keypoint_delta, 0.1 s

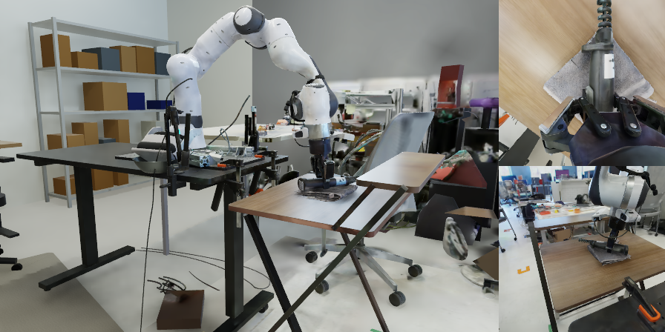R 259 285 1259, 13 99 3, 24 0 -97, 50. Camera 320, 0 17 99, 100 0 0

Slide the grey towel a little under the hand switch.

R498500501510500462491500541
